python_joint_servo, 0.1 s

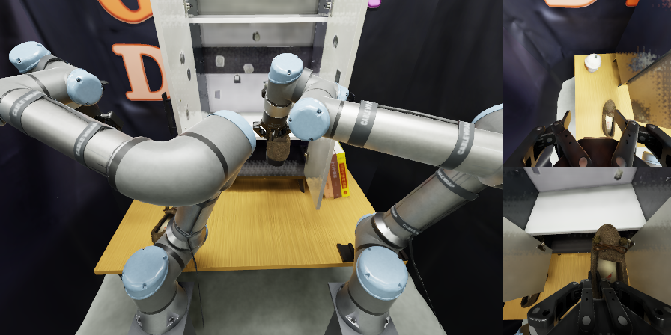R joints -22 -69 -105 -80 65 65, 382 -32 408, 49 6 -87, -1 -100 -7, 12. L joints -25 -66 -103 -90 64 63, 377 527 431, 48 -3 -88, -2 -100 2, 88. Camera -342 28 791, 82 1 -57, 0 -100 0
right.servo_j([-0.386, -1.207, -1.837, -1.400, 1.127, 1.142])
right.gripper.move(0.012)
left.servo_j([-0.433, -1.147, -1.793, -1.576, 1.116, 1.107])
left.gripper.move(0.088)

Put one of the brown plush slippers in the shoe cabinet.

right.servo_j([-0.403, -1.200, -1.808, -1.425, 1.131, 1.123])
right.gripper.move(0.000)
